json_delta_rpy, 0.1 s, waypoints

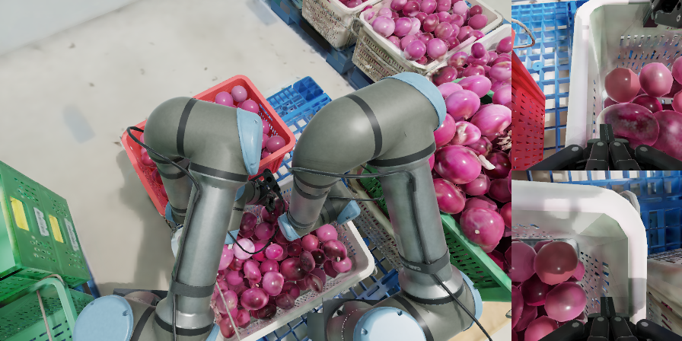R 442 -248 283, 11 -20 -97, 48 -85 23, 1. L 428 -65 281, 24 -46 -86, -88 -48 2, 0. Camera 44 -10 1396, 40 1 -92, 4 -100 1

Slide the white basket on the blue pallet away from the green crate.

{"right": {"position": {"x": 0.2, "y": 0.5, "z": -0.2}, "rotation": {"roll": -0.1, "pitch": 0.0, "yaw": 0.0}, "grip": 0.00}, "left": {"position": {"x": 0.5, "y": 0.2, "z": 0.3}, "rotation": {"roll": 0.0, "pitch": 0.1, "yaw": 0.0}}}
